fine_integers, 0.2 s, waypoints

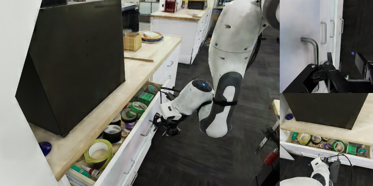R 587 -50 -144, 40 -1 -91, -91 1 -40, 46. Camera 446 483 467, 35 -75 -57, -91 -42 0
58736,-5036,-14438,-19825,20083,-4304,4595

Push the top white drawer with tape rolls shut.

59717,-4932,-14618,-19802,20064,-4276,4585
